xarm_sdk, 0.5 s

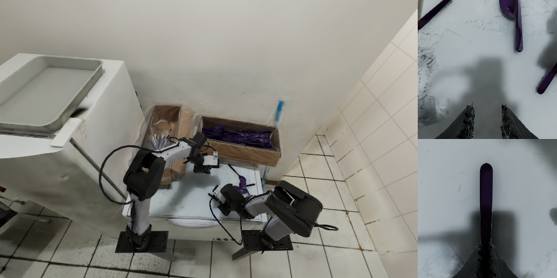R 182 -77 25, 36 39 -84, 77 -64 3, 6. L 315 -16 118, -8 -50 -87, -99 12 2, 24. Camera -116 12 940, 62 -3 -79, -1 -100 3
right.set_servo_cartesian([182.0, -76.5, 24.5, 177.9, -32.3, 51.3])
right.set_gripper_position(57)
left.set_servo_cartesian([315.0, -15.8, 117.7, 178.7, -30.0, -96.1])
left.set_gripper_position(217)

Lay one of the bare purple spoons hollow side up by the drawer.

right.set_servo_cartesian([188.9, -71.1, 18.1, 177.9, -34.8, 49.8])
right.set_gripper_position(0)
left.set_gripper_position(214)
